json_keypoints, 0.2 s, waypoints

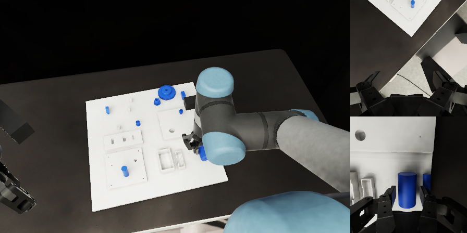R 518 -128 41, 1 0 -100, 15 -99 0, 41. L 334 248 309, 3 1 -100, -68 -73 -2, 85. Camera 144 -13 756, 57 -4 -82, -9 -100 -1
{"right": {"points": [517.2, -127.8, 161.1, 513.3, -97.9, 41.0, 522.4, -158.1, 41.2]}, "left": {"points": [330.6, 246.7, 429.2, 297.8, 209.6, 308.0, 369.6, 286.1, 310.6]}}

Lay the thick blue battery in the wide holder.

{"right": {"points": [518.5, -126.8, 158.5, 514.5, -96.8, 38.5, 523.6, -157.1, 38.6]}}
